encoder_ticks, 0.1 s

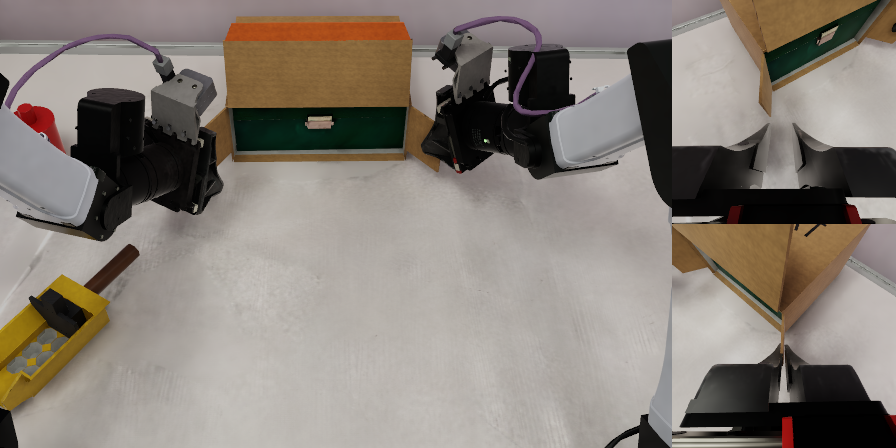R joints 11 116 62 25 -29 -16, 484 -126 56, 65 64 -42, 71 -71 1, 3. L joints -17 105 42 36 13 7, 426 158 45, 78 -44 -44, -49 -87 0, 30. Camera -246 -5 699, 67 0 -74, 1 -100 1
2178,3369,2755,2330,1713,1865,3,1859,3239,2522,2454,2200,2124,30

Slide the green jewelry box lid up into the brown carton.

2180,3368,2749,2343,1729,1867,0,1871,3248,2548,2458,2222,2135,30
